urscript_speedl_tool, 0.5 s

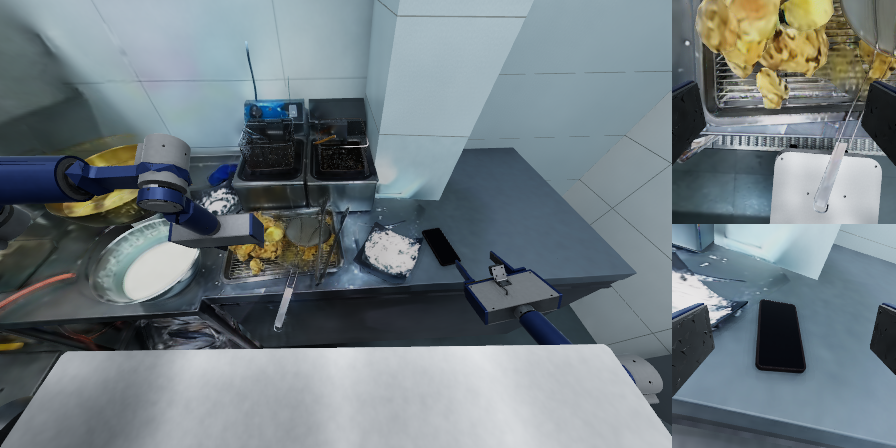R 388 555 327, -3 39 92, 96 -26 14, 86. L -243 490 342, -4 91 41, 100 0 9, 86. Base. Head 0 50. Camera 713, 0 77 64, 100 0 0

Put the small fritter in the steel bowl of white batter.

speedl(in_tool([0.000, 0.000, 0.000, 0.00, 0.00, 0.00]), a=5) # right
rq_move(0) # right
speedl(in_tool([0.000, 0.000, 0.000, 0.00, 0.00, 0.00]), a=5) # left
rq_move(0) # left
set_base([0.047, 0.005, 0.000])
set_head([0.00, 0.00])
